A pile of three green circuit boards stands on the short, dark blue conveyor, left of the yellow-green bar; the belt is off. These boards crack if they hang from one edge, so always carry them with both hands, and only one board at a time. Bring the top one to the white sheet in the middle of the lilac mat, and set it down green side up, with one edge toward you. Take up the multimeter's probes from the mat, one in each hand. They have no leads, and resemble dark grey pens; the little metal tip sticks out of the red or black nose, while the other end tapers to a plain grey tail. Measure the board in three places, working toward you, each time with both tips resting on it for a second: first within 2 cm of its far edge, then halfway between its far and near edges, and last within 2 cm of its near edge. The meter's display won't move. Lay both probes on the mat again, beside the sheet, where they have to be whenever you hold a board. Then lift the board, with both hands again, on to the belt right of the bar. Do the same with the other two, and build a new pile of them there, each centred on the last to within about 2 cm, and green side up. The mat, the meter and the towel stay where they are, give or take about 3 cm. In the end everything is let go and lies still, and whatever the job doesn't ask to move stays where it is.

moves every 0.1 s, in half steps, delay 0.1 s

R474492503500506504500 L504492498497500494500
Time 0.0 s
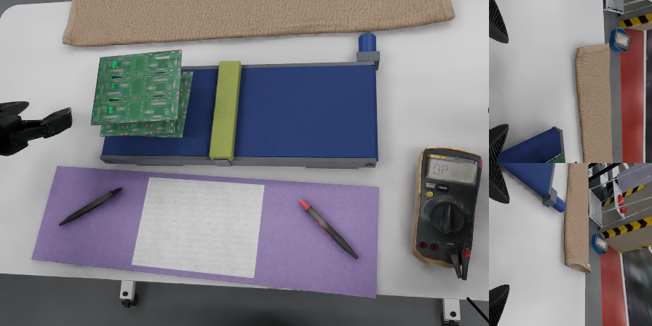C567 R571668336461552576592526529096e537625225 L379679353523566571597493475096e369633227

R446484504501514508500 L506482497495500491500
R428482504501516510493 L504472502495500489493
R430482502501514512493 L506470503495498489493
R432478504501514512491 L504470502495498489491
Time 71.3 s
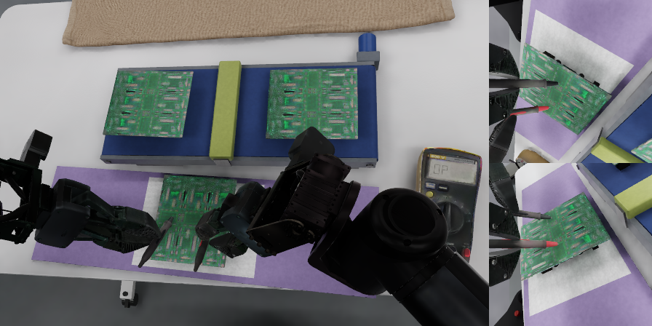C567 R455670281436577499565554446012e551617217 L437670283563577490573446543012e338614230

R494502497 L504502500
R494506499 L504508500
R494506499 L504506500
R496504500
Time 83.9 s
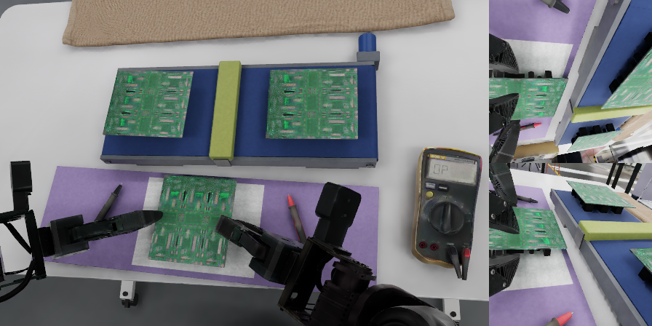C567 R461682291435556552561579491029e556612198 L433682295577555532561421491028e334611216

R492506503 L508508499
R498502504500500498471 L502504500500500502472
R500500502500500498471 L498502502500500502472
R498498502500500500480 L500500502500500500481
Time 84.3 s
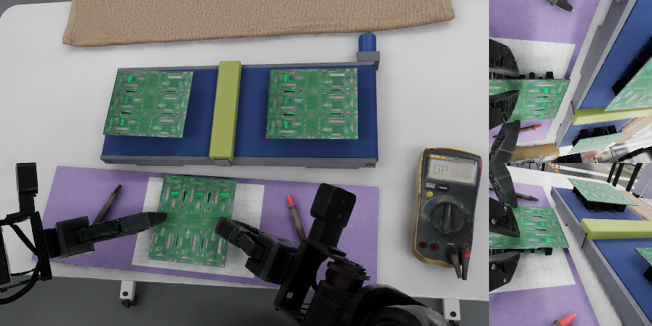C567 R460683291436556552561579490017e555613199 L434683295577556532561421491017e335612216

R498498502500498500487 L498504500500500500486
R498498502500498500487 L498502500500500500486
R498498502500500500487 L500502500500500502486
hold
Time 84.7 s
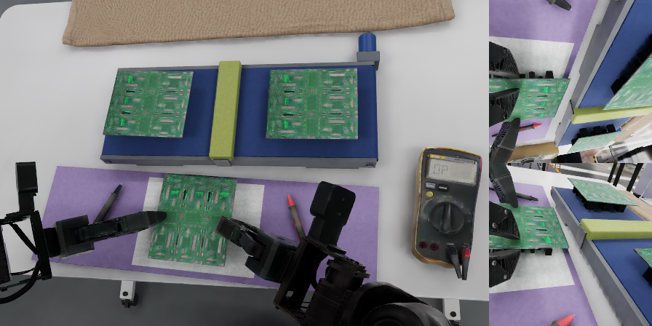C567 R459683292436557552561578490014e555613199 L434683295577555532561421491015e335612216

hold
hold
hold
R502480500 L502484500
R504464500 L504466500
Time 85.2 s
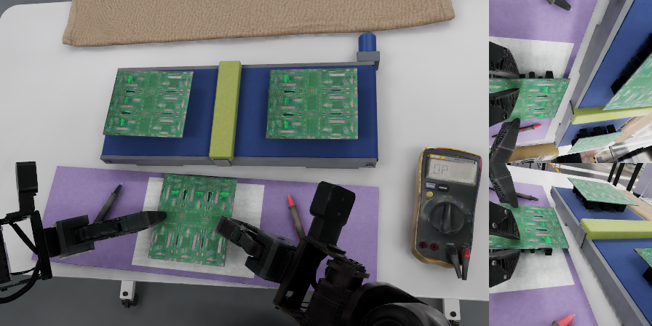C567 R460683292436557552562578490014e556612199 L434682295576556532561421492015e334612216

R518434502 L520438500
R534420500 L534422500
R545406503 L546408501
R549402504 L551404502
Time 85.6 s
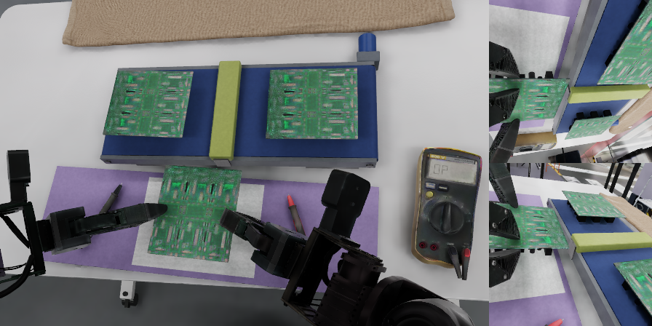C567 R464670292436557552561578489014e562605199 L439670295576556532561421492015e333611217

R530440502 L530440502
R510478501 L510478501
hold
hold
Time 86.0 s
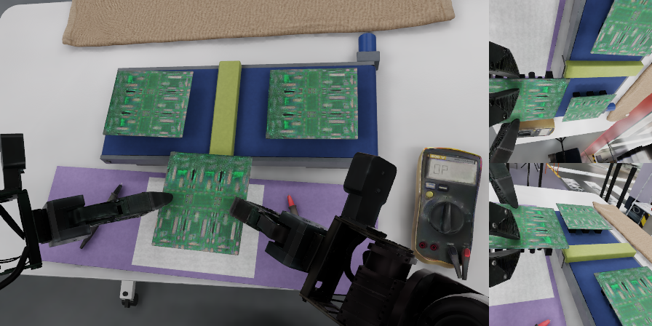C567 R469660292436557552561578490013e568596200 L444660296576556533561421491015e334612219

hold
R522498516 L524500515
R546498533502498500490 L548500531
R560498545 L561498541
R560498547502498500490 L561498543500498498490
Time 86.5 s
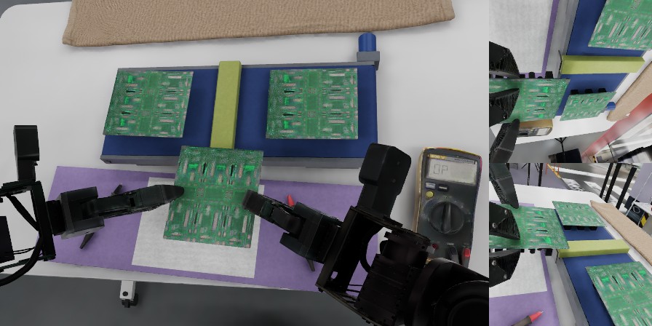C567 R475661296436556552561579490013e570593202 L450660299576556532562422492015e339616222

R558496548 L559498543
R558496550502498500490 L558496546502498498490
R556496552 L556496548
R555496554500498500490 L556496550500498500490
